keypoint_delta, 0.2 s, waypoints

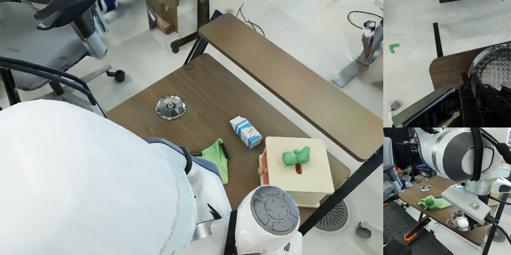R 102 744 125, -3 100 -1, -47 -1 88, 7. Camera 791, 0 84 54, 100 0 0

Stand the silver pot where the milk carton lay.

R512521501504499509510499496
